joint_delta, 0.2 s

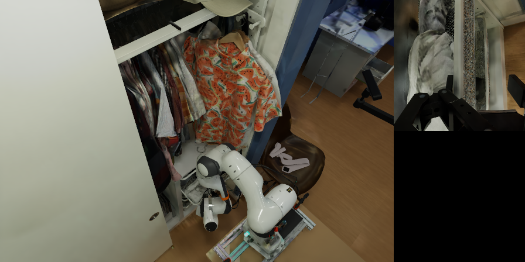R joints 1 75 12 -125 -136 111 64, 361 10 -291, 55 -47 -69, -79 -4 -61, 71. Camera -71 483 1409, 45 -37 -81, -64 -77 0

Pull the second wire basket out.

R493503507446526512495499
